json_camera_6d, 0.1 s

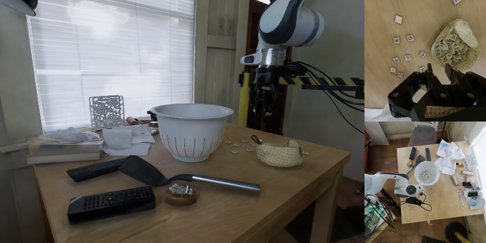R 265 -11 716, -6 97 22, 38 23 -89, 35. Camera 275, 1 -97 -23
{"arm": {"position": [0.265, -0.011, 0.716], "rotation": [0.922, -0.030, 0.387, 0.383, 0.229, -0.895], "gripper": 0.035}}

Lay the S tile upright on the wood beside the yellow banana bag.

{"arm": {"position": [0.258, 0.000, 0.761], "rotation": [0.908, -0.048, 0.417, 0.417, 0.226, -0.881], "gripper": 0.035}}
